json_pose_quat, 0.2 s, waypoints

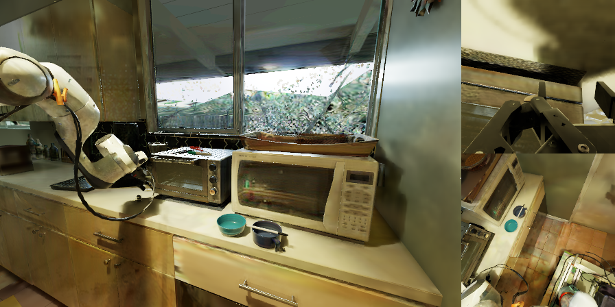R 620 215 90, 59 10 -80, -31 94 -11, 56. Camera 33 -602 431, 86 49 -17, 49 -87 0
{"arm": {"position": [0.620, 0.215, 0.090], "rotation": [0.314, -0.168, 0.934, -0.003], "gripper": 0.056}}

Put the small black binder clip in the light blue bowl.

{"arm": {"position": [0.582, 0.275, 0.086], "rotation": [0.317, -0.174, 0.931, 0.049]}}
